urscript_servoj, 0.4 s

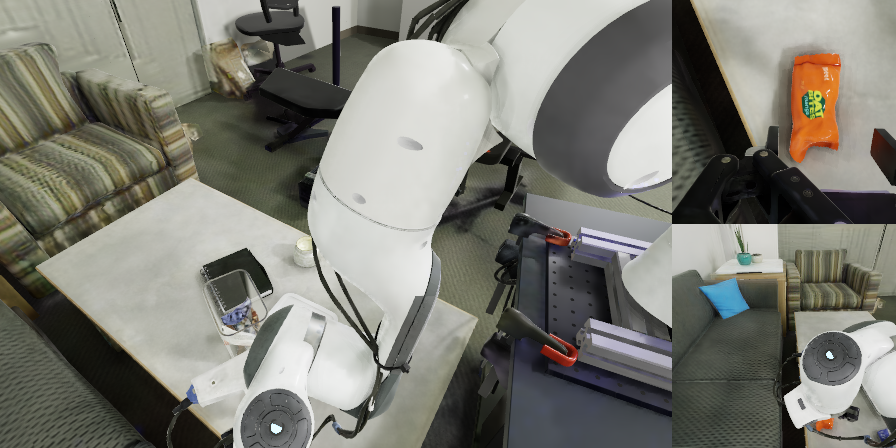R joints 34 75 -2 -85 -67 156 -49, 528 304 87, 34 -25 -91, -59 -81 0, 69. Camera 307 484 777, 30 -68 -66, -91 -41 0
servoj([0.5900, 1.3160, -0.0308, -1.4803, -1.1666, 2.7179, -0.8475])
rq_move(54)

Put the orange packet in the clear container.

servoj([0.5728, 1.4254, -0.0251, -1.3546, -1.1392, 2.6988, -0.8808])
